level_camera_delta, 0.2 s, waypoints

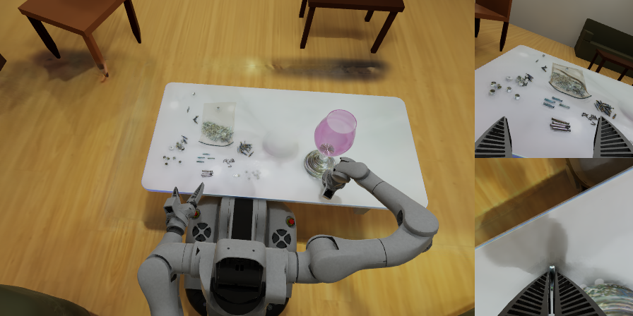R 453 1310 546, 12 97 22, -87 0 50, 5. L -202 1201 492, 10 39 92, 94 -33 3, 119. Camera 1333, 1 88 47, 100 -1 0

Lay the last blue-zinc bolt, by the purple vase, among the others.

R499481498500500500495 L500500500500500500499
